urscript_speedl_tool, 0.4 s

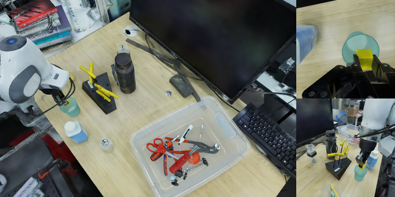R -352 727 357, 0 100 0, -52 0 86, 25. Camera 854, 0 89 45, 100 0 0

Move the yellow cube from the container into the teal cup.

speedl(in_tool([0.003, -0.002, 0.070, 0.00, 0.00, 0.00]), a=5)
rq_move(255)
